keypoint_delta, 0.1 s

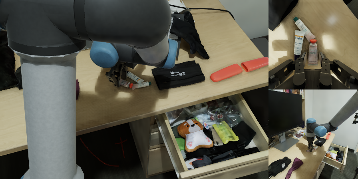R -48 827 721, 0 100 0, -48 0 -88, 36. Camera 851, 0 78 63, 100 0 0

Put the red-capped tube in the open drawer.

R500500500498500496502500504
